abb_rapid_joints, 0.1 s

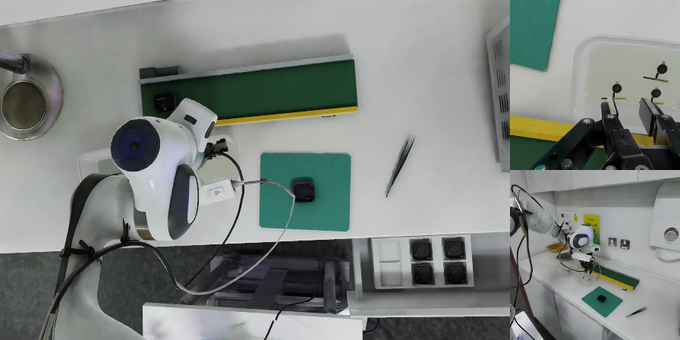R joints 21 9 -18 -117 5 125 -14, 571 37 79, -1 0 -100, -25 97 0, 30. Camera 549 -210 917, -1 17 -99, 0 -99 -17
MoveAbsJ [20.7,8.6,-17.9,-117.0,4.7,125.0,-14.4], vmax, fine, tool0;
g_MoveTo 30.5;

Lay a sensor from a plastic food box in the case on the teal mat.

MoveAbsJ [20.7,11.2,-17.7,-118.9,5.7,129.7,-14.2], vmax, fine, tool0;
g_MoveTo 29.7;
